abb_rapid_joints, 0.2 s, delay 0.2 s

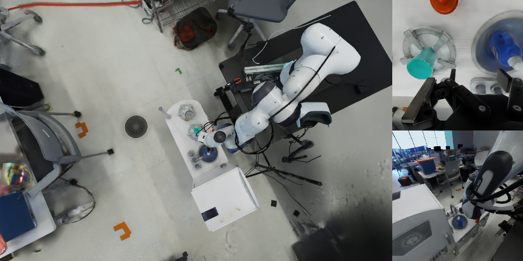R joints 24 79 -7 -88 22 179 -2, 621 151 100, 23 -1 -97, -4 100 -2, 71. Camera 683 155 1511, -3 -8 -100, -92 40 0
MoveAbsJ [23.9,78.9,-7.1,-87.7,21.7,179.0,-1.5], vmax, fine, tool0;
g_MoveTo 71.3;

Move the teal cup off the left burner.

MoveAbsJ [14.7,73.0,-4.8,-91.5,18.0,172.0,-7.7], vmax, fine, tool0;
g_MoveTo 71.7;
